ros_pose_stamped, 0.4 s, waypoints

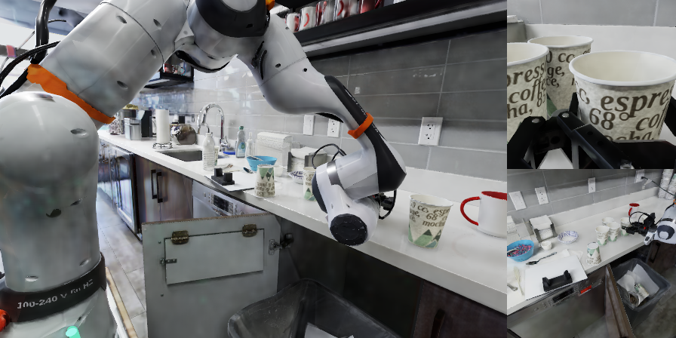R 755 -107 74, 94 34 -4, 34 -94 -1, 75. Camera 4 -441 297, 63 75 -21, 77 -64 3
pose: {position: {x: 0.7548, y: -0.1071, z: 0.0740}, orientation: {x: -0.711, y: -0.121, z: -0.682, w: 0.122}}
gripper: {position: 0.0752}

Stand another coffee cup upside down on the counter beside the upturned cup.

pose: {position: {x: 0.7137, y: -0.0983, z: 0.1334}, orientation: {x: -0.654, y: -0.287, z: -0.700, w: -0.023}}
gripper: {position: 0.0753}
